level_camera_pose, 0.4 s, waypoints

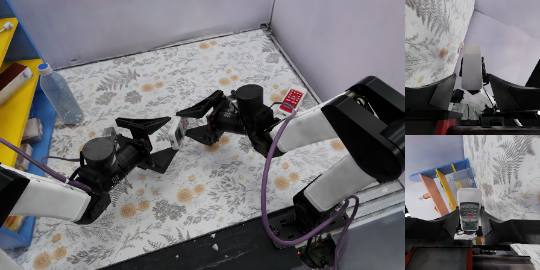R -46 580 447, -84 31 44, 19 93 -31, 55. L -86 570 401, 55 18 82, -17 -93 31, 84. Camera 702, 0 82 57, 100 0 0
R488645362416531544519593469055 L479643350555518582483407531084

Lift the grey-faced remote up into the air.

R488645362416531544519593469040 L480642351554517582482407531084
